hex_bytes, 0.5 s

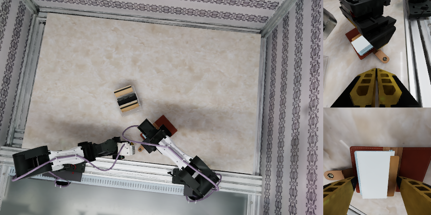R -31 1434 111, -8 99 12, 74 -2 67, 81. L -143 1416 74, 75 64 14, 7 14 -99, 0. Camera 1451, 0 98 18, 100 0 0

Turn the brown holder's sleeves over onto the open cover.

8148047F3800800800235800800800800800800FFF
